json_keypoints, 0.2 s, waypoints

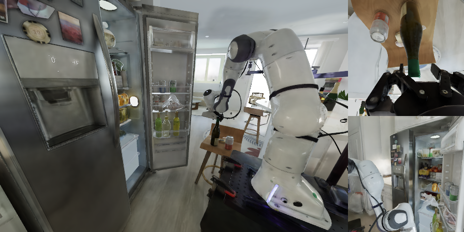R 381 -508 854, -15 -61 -78, 98 -21 -2, 71. Camera 133 544 1203, 55 -77 -31, -81 -59 3
{"arm": {"points": [399.7, -435.6, 948.2, 337.1, -498.5, 855.6, 425.9, -517.9, 853.4]}}

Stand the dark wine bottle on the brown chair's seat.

{"arm": {"points": [403.0, -418.1, 964.9, 340.5, -480.7, 872.0, 429.0, -500.1, 869.7]}}
